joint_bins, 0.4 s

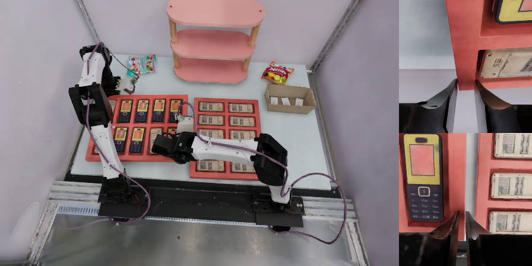R joints 76 113 91 -54 38 69, 174 79 105, 65 4 -76, 5 -100 0, 8. L joints 14 132 123 -82 -4 101, 421 464 98, -4 5 -100, -100 -7 4, 22. Camera -199 10 946, 47 1 -88, 6 -100 2

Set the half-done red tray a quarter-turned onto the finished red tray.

122 119 116 140 125 115 0 126 126 124 131 128 121 0
